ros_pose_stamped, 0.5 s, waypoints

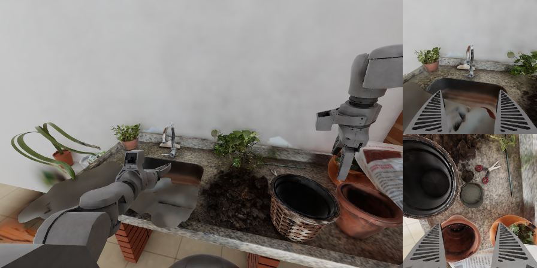R 230 -470 243, 9 -19 -98, 89 -43 17, 119. L 288 214 185, 92 -3 -40, -2 -100 1, 119. Base. Camera -237 23 608, 89 0 -46, 0 -100 1
right_pose: {position: {x: 0.2303, y: -0.4697, z: 0.2427}, orientation: {x: 0.844, y: 0.525, z: -0.010, w: 0.106}}
right_gripper: {position: 0.1190}
left_pose: {position: {x: 0.2879, y: 0.2139, z: 0.1853}, orientation: {x: 0.836, y: -0.005, z: 0.549, w: 0.012}}
left_gripper: {position: 0.1185}
base: {forward: 0.0000, left: 0.0000, turn_left: 0.000}

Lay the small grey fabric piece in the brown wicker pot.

right_pose: {position: {x: 0.2457, y: -0.4718, z: 0.2342}, orientation: {x: 0.859, y: 0.503, z: 0.002, w: 0.097}}
right_gripper: {position: 0.1041}
left_pose: {position: {x: 0.2879, y: 0.2136, z: 0.1850}, orientation: {x: 0.836, y: -0.005, z: 0.549, w: 0.013}}
left_gripper: {position: 0.1184}
base: {forward: 0.0024, left: 0.0009, turn_left: 0.000}
